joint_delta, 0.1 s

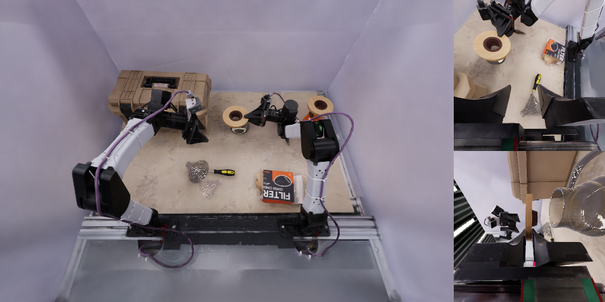R joints 6 131 74 59 -70 91, 456 -84 147, 24 97 1, 2 0 -100, 12. L joints -13 88 74 -36 58 34, 318 94 220, 13 -90 -43, -96 -23 19, 61. Camera -110 11 854, 48 -1 -88, 0 -100 1

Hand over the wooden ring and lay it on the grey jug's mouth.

R469550576445495498488 L617433313854594157504
